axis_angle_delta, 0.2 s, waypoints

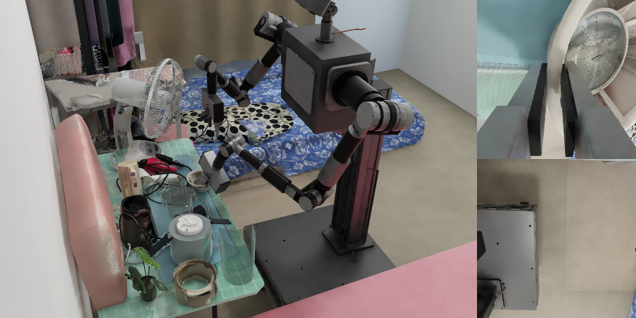R 308 -342 172, -1 0 -100, 3 -100 0, 82. L 408 -129 48, 11 -50 -86, 19 -84 51, 6. Camera 881 1532 1353, -28 -78 -56, -94 34 0

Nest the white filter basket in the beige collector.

right position: 0.0 0.1 0.0; rotation: 0.16 -0.48 0.87 0.2
left position: 0.0 0.0 5.0; rotation: 0.87 -0.48 0.08 0.5; gripper: 0.0
